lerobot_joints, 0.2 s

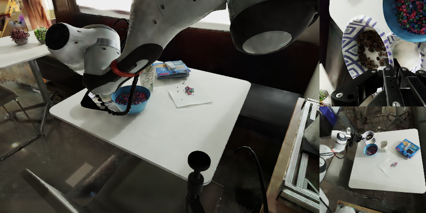R joints 52 70 -46 -69 -7 134 3, 780 184 159, 42 -60 -68, -40 55 -73, 8. Camera 147 624 525, 49 -65 -57, -80 -60 0
{"j1.pos": 52.3, "j2.pos": 70.4, "j3.pos": -45.9, "j4.pos": -69.2, "j5.pos": -6.8, "j6.pos": 134.1, "j7.pos": 3.1, "grip.pos": 9}

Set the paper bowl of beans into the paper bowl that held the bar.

{"j1.pos": 47.5, "j2.pos": 79.1, "j3.pos": -44.0, "j4.pos": -63.0, "j5.pos": -8.1, "j6.pos": 145.0, "j7.pos": 0.7, "grip.pos": 9}
